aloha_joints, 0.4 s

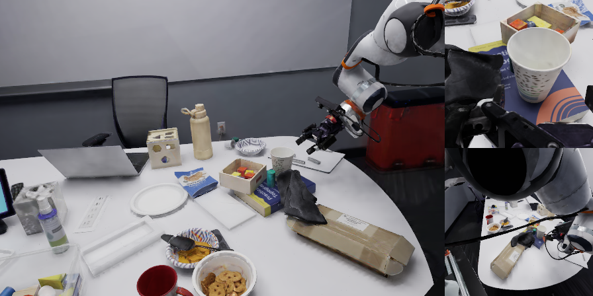R joints -20 55 -15 -84 73 101 41, 663 -167 159, 33 79 -52, 92 -39 -1, 87. Camera 14 595 618, 77 -49 -41, -57 -82 -8
[-0.349, 0.963, -0.267, -1.461, 1.269, 1.754, 0.708, 1.00]

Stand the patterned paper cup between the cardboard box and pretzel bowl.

[-0.299, 1.001, -0.222, -1.466, 1.313, 1.850, 0.694, 1.00]
